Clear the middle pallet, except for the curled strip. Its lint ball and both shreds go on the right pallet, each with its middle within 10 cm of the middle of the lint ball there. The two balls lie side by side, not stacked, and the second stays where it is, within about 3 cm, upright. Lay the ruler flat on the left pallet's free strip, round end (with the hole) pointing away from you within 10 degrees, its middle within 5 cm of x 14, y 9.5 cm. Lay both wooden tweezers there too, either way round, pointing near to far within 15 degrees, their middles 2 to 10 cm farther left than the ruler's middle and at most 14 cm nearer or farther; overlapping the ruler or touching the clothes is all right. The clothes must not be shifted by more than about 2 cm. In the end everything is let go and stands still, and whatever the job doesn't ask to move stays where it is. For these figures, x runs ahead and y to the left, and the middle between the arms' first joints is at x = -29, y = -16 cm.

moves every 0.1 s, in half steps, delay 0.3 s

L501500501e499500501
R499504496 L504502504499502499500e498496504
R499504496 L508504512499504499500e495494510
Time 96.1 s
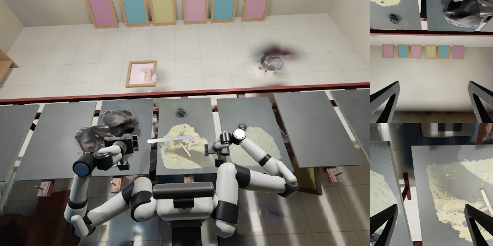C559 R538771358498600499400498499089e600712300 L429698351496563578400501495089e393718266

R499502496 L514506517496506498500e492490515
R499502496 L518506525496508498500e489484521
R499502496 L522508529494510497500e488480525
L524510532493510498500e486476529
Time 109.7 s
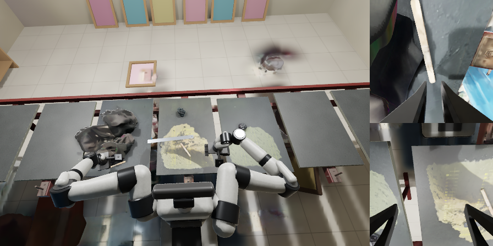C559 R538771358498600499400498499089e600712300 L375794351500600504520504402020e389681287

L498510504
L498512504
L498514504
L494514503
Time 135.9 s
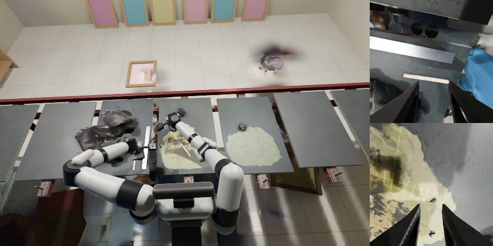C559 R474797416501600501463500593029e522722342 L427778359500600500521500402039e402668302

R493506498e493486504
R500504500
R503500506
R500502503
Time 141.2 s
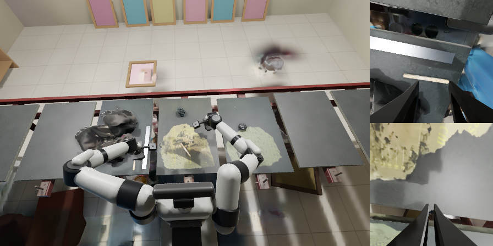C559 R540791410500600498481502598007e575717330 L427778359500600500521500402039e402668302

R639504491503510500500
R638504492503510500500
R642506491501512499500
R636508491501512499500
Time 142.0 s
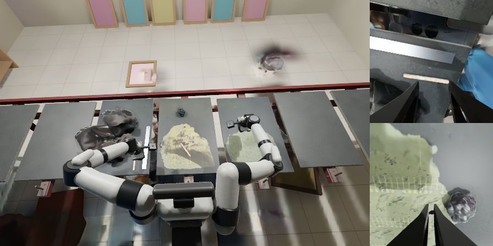C559 R593791407501600500496500600007e587711321 L427778359500600500521500402039e402668302

R483538508
R484518509504498502505
R497504508504500499515
R501500507504500499515
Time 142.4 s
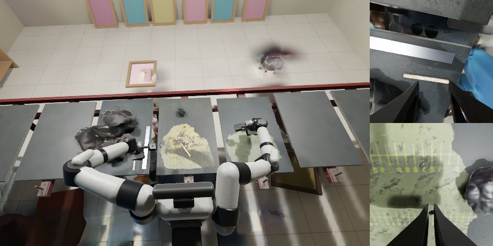C559 R598800405500600499498501600007e585714322 L427778359500600500521500402039e402668302

R503502506503500500511
R503502506
R500500506
R496502504
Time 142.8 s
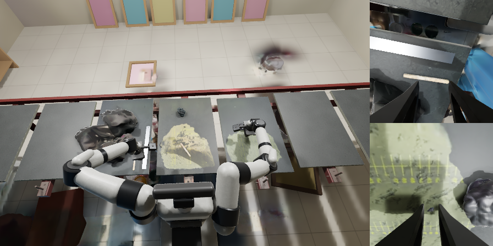C559 R598800406500600499498501600020e585715323 L427778359500600500521500402039e402668302

R497502503
hold
hold
hold
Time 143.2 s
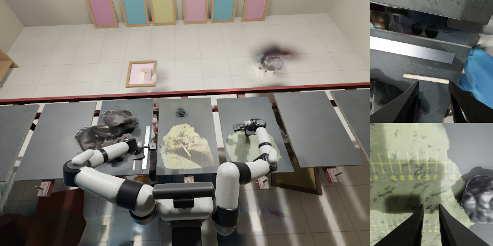C559 R599800406500600500498500600020e585715323 L427778359500600500521500402039e402668302

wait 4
R497484500
R497468500
R477452502499498499516
R462446500497498497516
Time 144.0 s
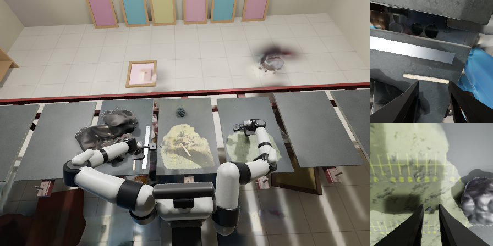C559 R598800406500600500498500600020e585714322 L427778359500600500521500402039e402668302

R419456510499492499509
R398474513497490500500
R376492511496488501500
R359498516499488501500
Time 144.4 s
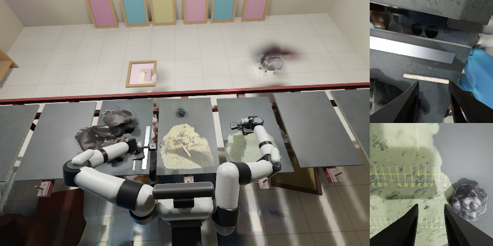C559 R590792408501600502494498600035e586712322 L427778359500600500521500402039e402668302

R351500519497486500500
R353496522497486500500
R356494522500486500500
R356496519500486500500
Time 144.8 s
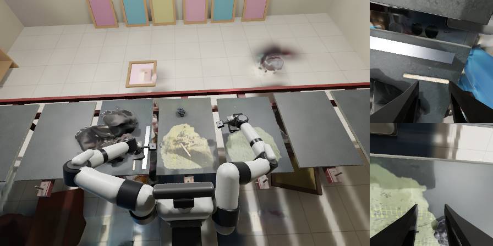C559 R564792411501600500486500599035e581714325 L427778359500600500521500402039e402668302

R357498516497488500500
R356496519497488500500
R358496518497488500500
R355496517497486500500
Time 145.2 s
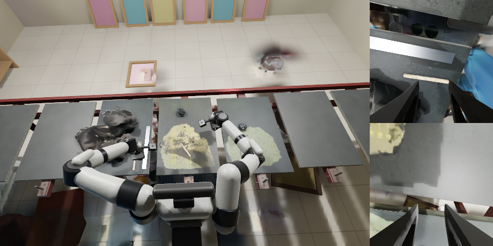C559 R536792416500600501476499597035e569717333 L427778359500600500521500402039e402668302

R362496516497488500500
R369498512497486500500
R394504509499488501500
R415508508500492500500
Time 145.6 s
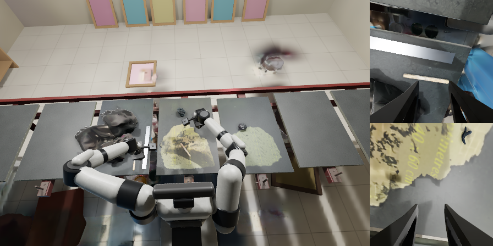C559 R507793421501600501468500595035e549719341 L427778359500600500521500402039e402668302

R452514507
R474520502
R491512503
R500506500
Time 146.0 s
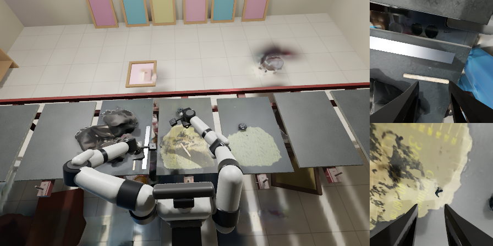C559 R494795422502600500463501593035e536718344 L427778359500600500521500402039e402668302

R499496501
hold
hold
hold
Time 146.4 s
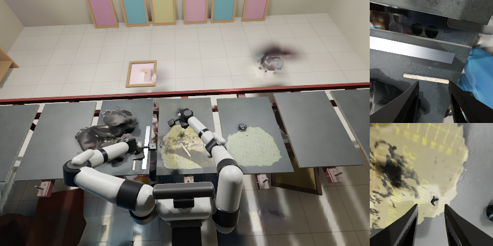C559 R493796423501600500463500593035e531717345 L427778359500600500521500402039e402668302

R500504500
R499508501
R494508503
R493506501
R493506501
R496508504
R497510503500500503500
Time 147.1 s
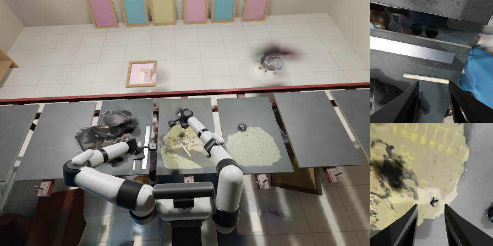C559 R493797423502600500463500593035e530717345 L427778359500600500521500402039e402668302

R492508500
R493508498
R496508498
R496508498
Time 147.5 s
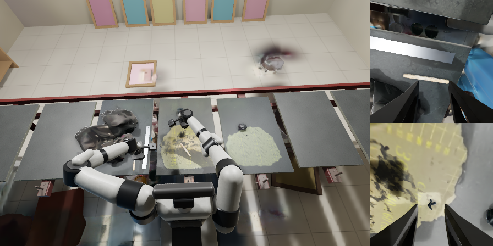C559 R492799424501600501463500593035e528716345 L427778359500600500521500402039e402668302

R496506498
R496508498
R497508497
R497508497
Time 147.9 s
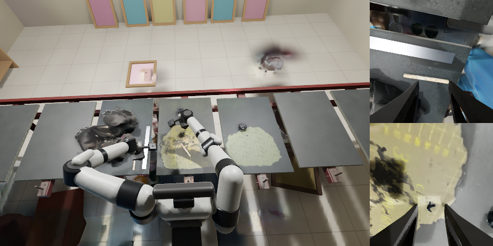C559 R492800424501600500464500593035e526716345 L427778359500600500521500402039e402668302

R497508497
R497508497
R497508497
R497510497
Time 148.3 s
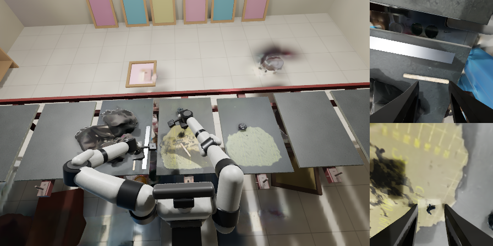C559 R492801424501600501463500593035e526716345 L427778359500600500521500402039e402668302

R499512496
R500500500
hold
hold
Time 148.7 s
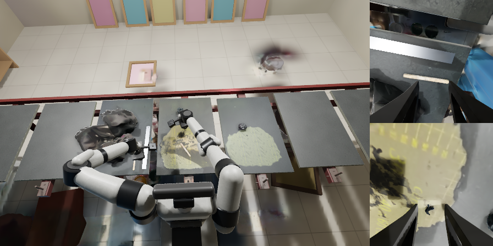C559 R492801425501600501463499593036e525717345 L427778359500600500521500402039e402668302

R497502497
hold
R499502496500500500470
R500502494500500500470
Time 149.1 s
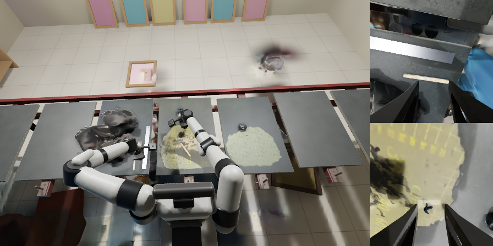C559 R492801425500600502463499593036e525717345 L427778359500600500521500402039e402668302

R503500503500502500484
R512500508
hold
R490500495
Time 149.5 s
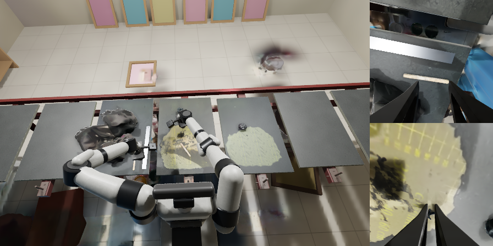C559 R492800425500600501464499593009e524716345 L427778359500600500521500402039e402668302

R500492503
R500484503
R503472503
R510464507
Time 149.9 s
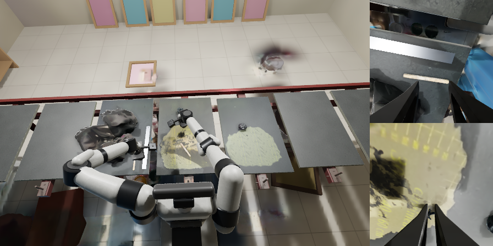C559 R491801424500600500463500593009e525716345 L427778359500600500521500402039e402668302

R514470512e527502500
R511484509e518508499
R510498502
R512508495
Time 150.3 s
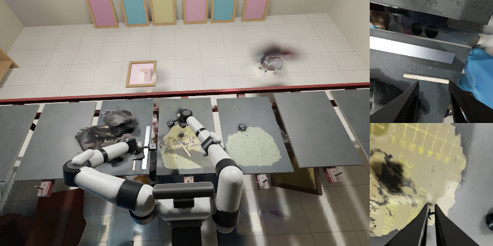C559 R491796424500600501463499593009e527714345 L427778359500600500521500402039e402668302

R511504498
R510502499
R508500500
R506500500
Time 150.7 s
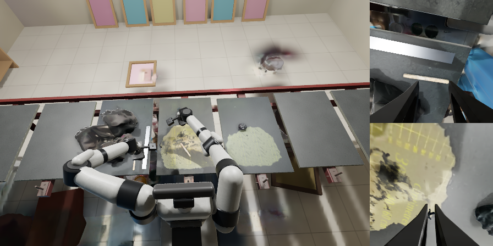C559 R490795425499600502462498593009e528715345 L427778359500600500521500402039e402668302

hold
hold
hold
hold
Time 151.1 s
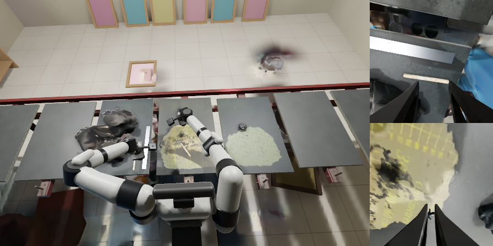C559 R491795424500600501463499593009e530715345 L427778359500600500521500402039e402668302

R513492499
R526482495
R551478491
R570476490
R600482487
R618490480
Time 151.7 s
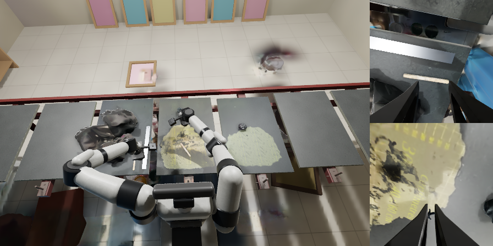C559 R496794423500600500463500593009e537716344 L427778359500600500521500402039e402668302

R634498474
R638504472
R636508469
R630510469
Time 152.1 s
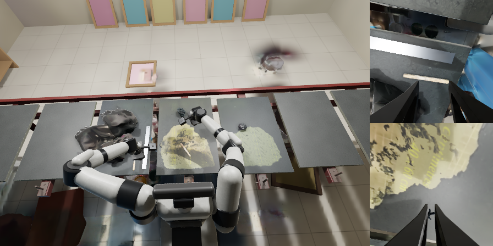C559 R517789421500600502464498593009e556715340 L427778359500600500521500402039e402668302

R628506473
R628502476
R630502475
R625502473
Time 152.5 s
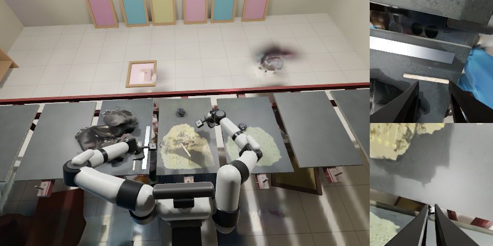C559 R544790415502600500464501593009e573712333 L427778359500600500521500402039e402668302

R624504475
R624508475
R600528478
R571542483
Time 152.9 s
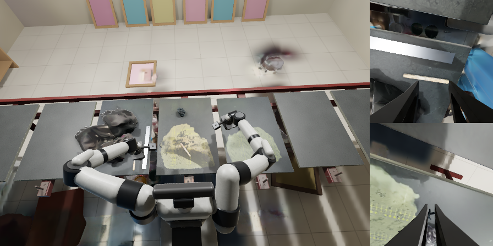C559 R570789411502600501463500593009e583708326 L427778359500600500521500402039e402668302

R529554490
R497556497
R476538503503494506500
R473520506503496506500
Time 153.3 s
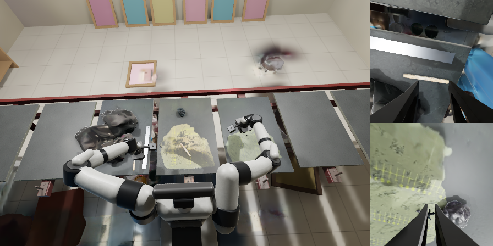C559 R591795406503600500466501594009e585709324 L427778359500600500521500402039e402668302

R484506507503498503515
R487502507503498503515
R487502507503496503511
R487502507
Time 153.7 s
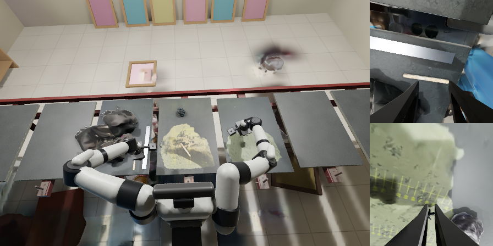C559 R589800406502600500464501593012e583712325 L427778359500600500521500402039e402668302

R486502505
R487500504
R493500501
hold
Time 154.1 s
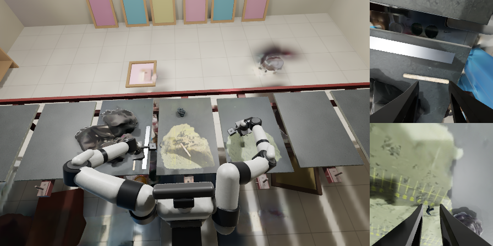C559 R588800407501600501464500593022e583712325 L427778359500600500521500402039e402668302

R497502500
hold
hold
hold
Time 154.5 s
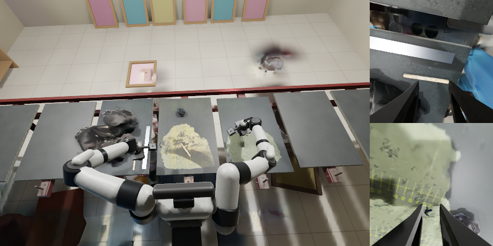C559 R588800407501600501463499593022e583712325 L427778359500600500521500402039e402668302

hold
R500484500
R497470500
R490448501500508503540
R490430504501516504540
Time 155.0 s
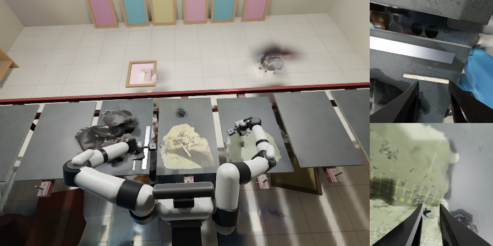C559 R587800407500600501463499593022e584711325 L427778359500600500521500402039e402668302

R460436513507530513540
R431454517511540520535
R407476518513546526523
R400488519513548529510
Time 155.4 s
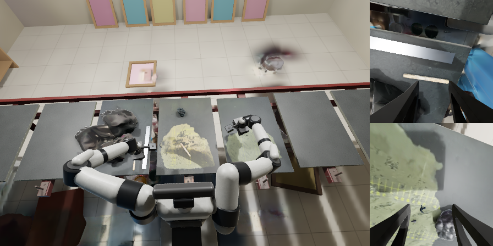C559 R580789409494600505473494596067e586708323 L427778359500600500521500402039e402668302

R403494516512550530500
R402494518512550530500e495542494
R395494519512550530500e486556499
R385494520512548533500
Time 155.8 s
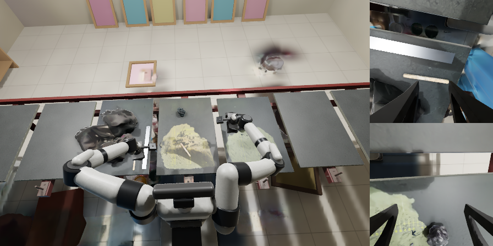C559 R558783416477595523513479597089e587710321 L427778359500600500521500402039e402668302

R380500524512548533500
R383502533514550533500
R378512540513548534500
R377522541511548536500
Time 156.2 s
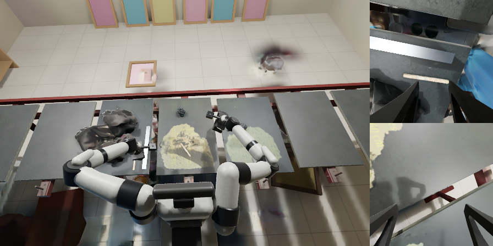C559 R537782422470585544550475583089e580722322 L427778359500600500521500402039e402668302

R375524545511548536500
R380528544510548534500
R387526540509544533500
R394518542512542530500
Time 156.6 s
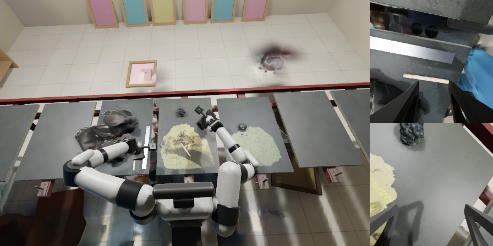C559 R517783431470572562577480561089e564737324 L427778359500600500521500402039e402668302

R415512538511534523500
R425512528508526520500
R454506521505520514500e419502499
R470506514503514509500e436502496
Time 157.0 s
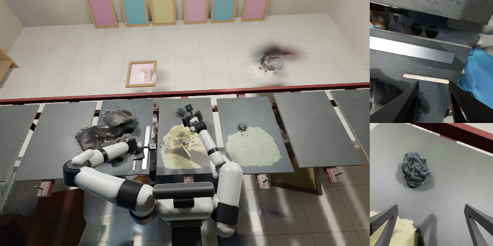C559 R497788439476561575593493535089e540747326 L427778359500600500521500402039e402668302

R479508503500506506500
R487506498
R501504499
R504504499
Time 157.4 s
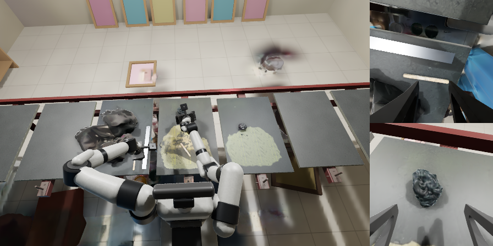C559 R490788443480557579597499525089e527748326 L427778359500600500521500402039e402668302

R504504499
R504506499
R504506499
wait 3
R495506510501498501500
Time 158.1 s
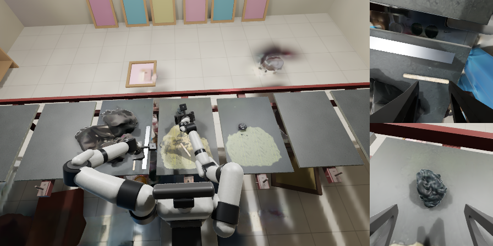C559 R490788443480557579597499525089e526747326 L427778359500600500521500402039e402668302

R494512520504498502500
R489518532508500503500
R480510543513498505500
R476502539510498505500
R479498533508498503500e467448538
R481490523507498502500
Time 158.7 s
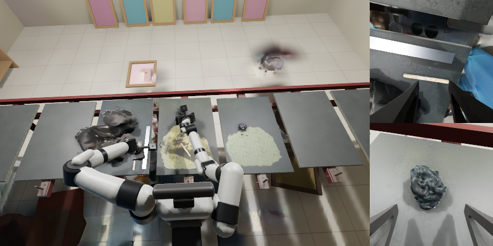C559 R490795447480554582597499524089e524743330 L427778359500600500521500402039e402668302

R477488513504496502500
R483488508503496503460
R493490507501498501460
R494494503501500501460
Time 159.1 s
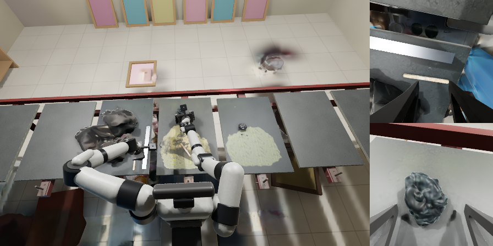C559 R488797451479551583597499525089e520736335 L427778359500600500521500402039e402668302

R496490504503500500461
R494492503503500500471
R494492503501500501471
R494494503501500501471
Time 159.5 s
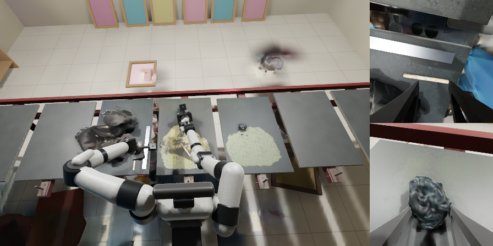C559 R488796452478551583597500525046e519734336 L427778359500600500521500402039e402668302

R497490497
R499480496
R512470486
R528476474
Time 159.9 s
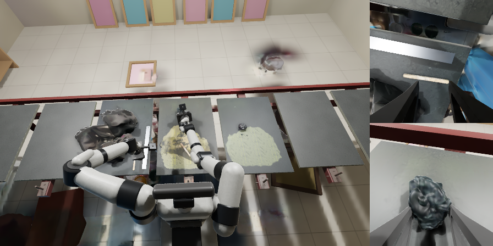C559 R485793452476550583596500527046e520737334 L427778359500600500521500402039e402668302

R524500475494502497490
R519516488
R510516493
R507510496e495506494
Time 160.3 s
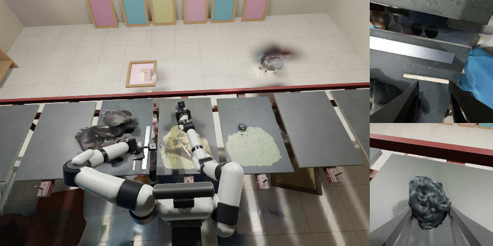C559 R486786450477549584596500527046e522742331 L427778359500600500521500402039e402668302

R507510496
R506512495
hold
hold
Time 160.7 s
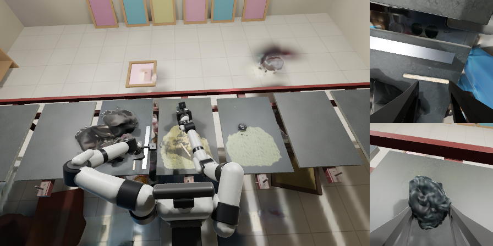C559 R488789449478551583597499526046e523744329 L427778359500600500521500402039e402668302

hold
hold
hold
R513496493500502500490
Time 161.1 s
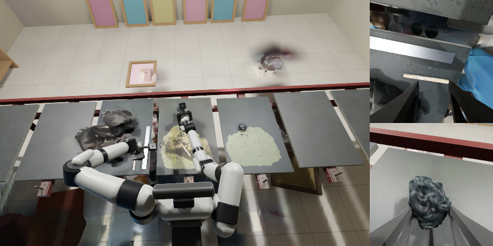C559 R488789449478551583596500526046e523744329 L427778359500600500521500402039e402668302

R523488487
R542482475501504499490
R556488464499506499490
R582492453497508500490
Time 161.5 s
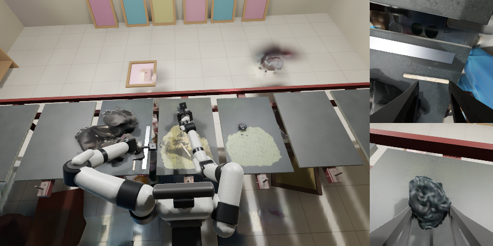C559 R490786448478550584597500525046e524747326 L427778359500600500521500402039e402668302

R598490450499510499490e535548438
R612496450499510499490e535544438
R619508452499510499490
R627512458497512497490
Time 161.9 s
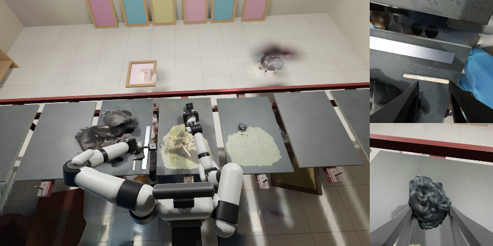C559 R507780440483549585598500520046e531755317 L427778359500600500521500402039e402668302

R623512459497510500490
R617508462499508501490
R620508462500510500490
R617510462499510499490
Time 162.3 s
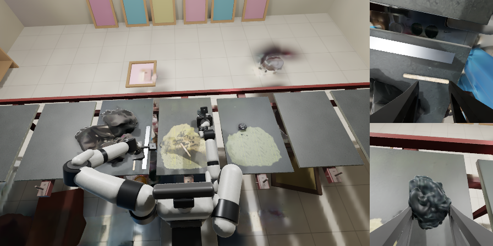C559 R529781433489550586599500512046e538760308 L427778359500600500521500402039e402668302

R615508462497508500490
R616506463500508500490
R617504465500510500490
R614504464500508500490
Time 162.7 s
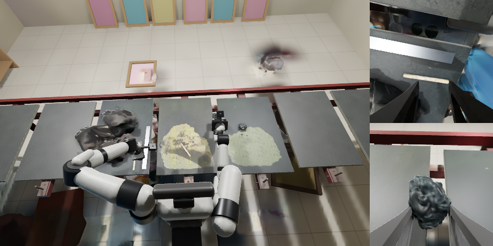C559 R557781425497550586600500504046e546763300 L427778359500600500521500402039e402668302

R616498466500508500490
R617498467501508499490
R616500469503508500490
R613510471501508499490
